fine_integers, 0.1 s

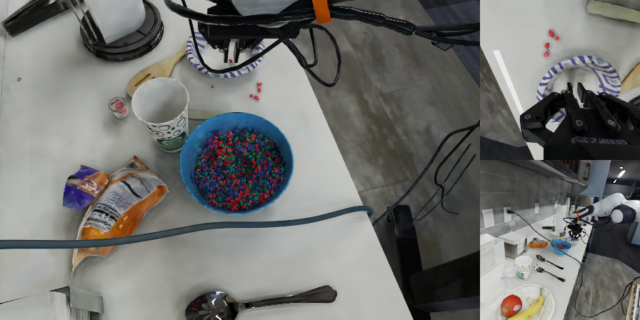R 698 -325 26, 11 -4 -99, 98 18 10, 17. Camera 655 169 539, 2 -46 -89, -100 -6 1
69844,-32470,2629,19468,23249,552,1722

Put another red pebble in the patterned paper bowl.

69992,-32502,2937,19380,23284,471,2193
